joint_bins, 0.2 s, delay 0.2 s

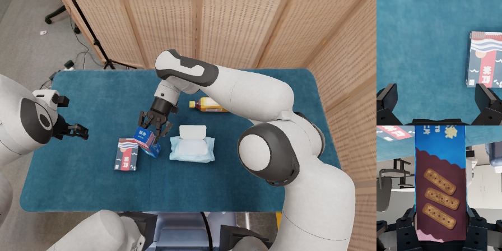R joints 3 57 38 -81 24 83 6, 363 190 172, -91 28 -31, -29 -96 0, 45. L joints 49 -26 -18 -156 -10 131 -13, 317 444 222, 0 0 -100, 13 -99 0, 85. Camera 156 -5 867, 37 7 -93, 14 -99 -2

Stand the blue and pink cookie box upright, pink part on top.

129 131 127 130 127 129 127 14 128 128 128 128 128 128 128 255
